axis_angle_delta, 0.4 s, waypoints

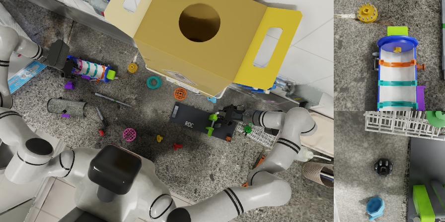R 384 -271 104, -4 50 -86, -100 -8 0, 19. L 293 412 89, 5 -25 -97, -99 -16 -1, 31. Camera 216 -84 933, 10 4 -99, 41 -91 0

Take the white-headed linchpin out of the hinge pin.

right position: 0.0 0.4 -0.8; rotation: -0.17 -0.66 -0.73 0.1; gripper: 1.8
left position: -0.1 0.0 0.0; rotation: -0.12 0.48 -0.87 0.2; gripper: 3.1
